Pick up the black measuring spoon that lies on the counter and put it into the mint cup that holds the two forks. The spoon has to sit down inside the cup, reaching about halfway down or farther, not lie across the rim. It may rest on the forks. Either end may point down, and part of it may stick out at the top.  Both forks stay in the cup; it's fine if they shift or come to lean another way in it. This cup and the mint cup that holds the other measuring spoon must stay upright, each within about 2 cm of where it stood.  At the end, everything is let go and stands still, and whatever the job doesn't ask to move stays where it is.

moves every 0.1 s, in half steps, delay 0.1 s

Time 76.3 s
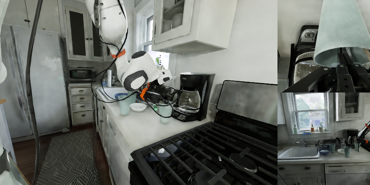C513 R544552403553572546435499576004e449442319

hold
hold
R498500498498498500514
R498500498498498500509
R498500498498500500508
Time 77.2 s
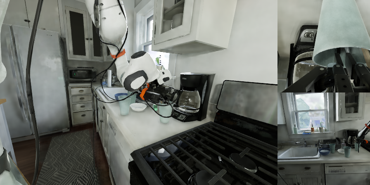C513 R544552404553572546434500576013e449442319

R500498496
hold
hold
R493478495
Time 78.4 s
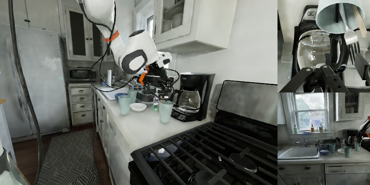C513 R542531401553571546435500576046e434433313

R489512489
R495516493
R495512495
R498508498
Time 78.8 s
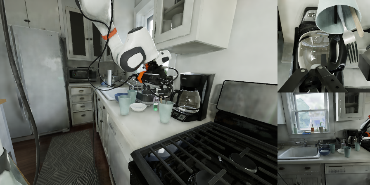C513 R540531400552572546435500576052e432432312

hold
hold
hold
hold
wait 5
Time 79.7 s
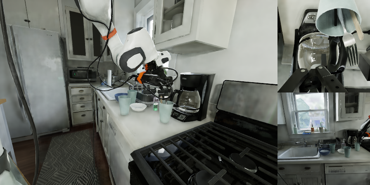C513 R540531400552572545435500576052e432432312

hold
hold
hold
hold
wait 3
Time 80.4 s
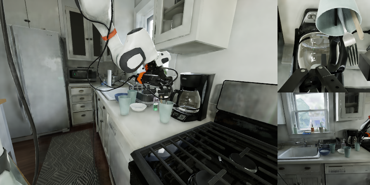C513 R540531400553572545435500576052e432432312

hold
hold
hold
hold
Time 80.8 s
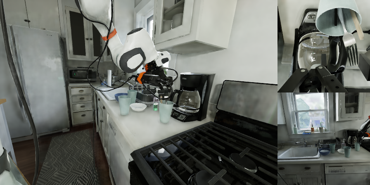C513 R540531400553572545435500576052e432432312

hold
hold
hold
hold
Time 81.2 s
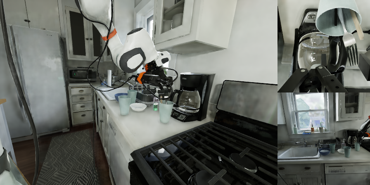C513 R540531400553572545435500576052e432432312

done
